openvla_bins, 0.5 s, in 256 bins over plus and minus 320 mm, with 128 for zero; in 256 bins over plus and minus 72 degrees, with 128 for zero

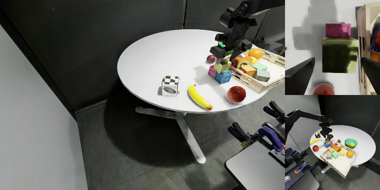R 420 -175 701, 6 62 78, 95 -27 14, 74. Camera 527, -10 -70 -70

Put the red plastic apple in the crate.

132 161 89 128 130 131 249
